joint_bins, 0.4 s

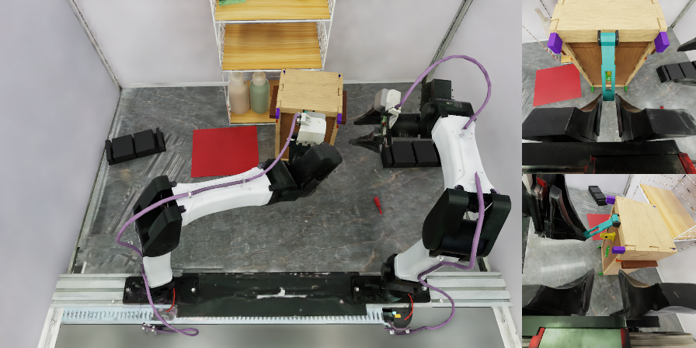R joints -11 90 82 -64 -70 -85, 338 -208 250, 27 91 -31, 95 -20 24, 49. L joints -66 105 87 -20 -52 -31, 308 -80 211, 92 -12 -37, -13 -99 0, 24. Camera -189 12 955, 50 2 -87, 0 -100 -3

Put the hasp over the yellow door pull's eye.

128 128 128 128 128 128 152 130 129 111 164 126 143 66
